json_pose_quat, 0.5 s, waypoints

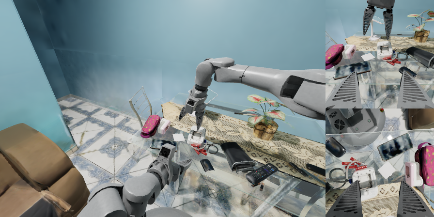R 499 -137 148, 18 8 -98, 55 82 17, 109. L 306 -54 103, 78 -41 -47, -47 -88 0, 119. Base. Camera -119 24 604, 87 -1 -50, -1 -100 1
{"right": {"position": [0.499, -0.137, 0.148], "rotation": [0.075, 0.296, 0.950, 0.067], "gripper": 0.109}, "left": {"position": [0.306, -0.054, 0.103], "rotation": [0.124, 0.831, -0.208, 0.501], "gripper": 0.119}, "base": [0.000, 0.000, 0.000]}

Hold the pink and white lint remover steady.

{"right": {"rotation": [0.076, 0.297, 0.950, 0.068]}, "left": {"rotation": [0.123, 0.831, -0.209, 0.501]}, "base": [0.024, 0.005, 0.027]}
